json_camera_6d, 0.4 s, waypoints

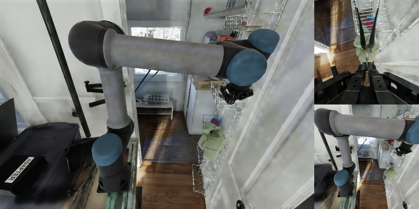R 340 -18 607, 12 59 80, 94 18 -27, 5. Camera 655, 0 -85 -53
{"arm": {"position": [0.340, -0.018, 0.607], "rotation": [0.307, -0.784, 0.540, 0.945, 0.181, -0.274], "gripper": 0.005}}

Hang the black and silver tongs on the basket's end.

{"arm": {"position": [0.303, -0.053, 0.500], "rotation": [0.091, -0.767, 0.635, 0.888, -0.226, -0.400], "gripper": 0.000}}
